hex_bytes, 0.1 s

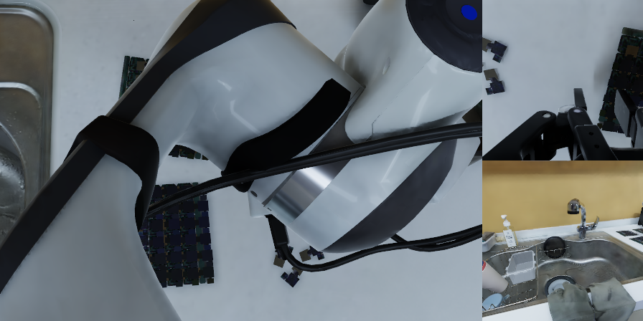R 156 658 163, -2 100 1, -12 -1 99, 30. Camera 699, 12 97 23, 99 -12 0

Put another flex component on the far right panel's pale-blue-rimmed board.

7FA7978017FE7F67D9A95
